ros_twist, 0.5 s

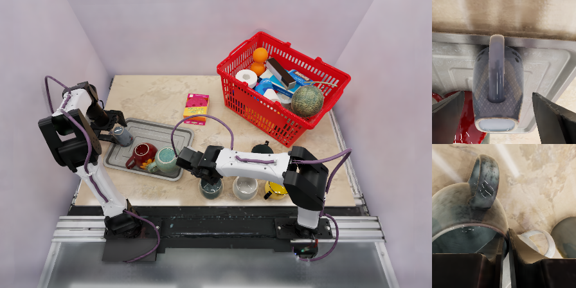R 182 9 78, 36 2 -93, 79 -53 30, 7. L 374 421 64, 1 -1 -100, 99 -13 1, 83. Camera -108 11 855, 48 0 -88, 0 -100 0

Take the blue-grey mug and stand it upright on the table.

right_twist: {linear: {x: 0.001, y: 0.000, z: 0.000}, angular: {x: 0.00, y: 0.00, z: 0.00}}
right_gripper: {position: 0.001}
left_twist: {linear: {x: 0.000, y: 0.000, z: 0.000}, angular: {x: 0.00, y: 0.00, z: 0.00}}
left_gripper: {position: 0.083}
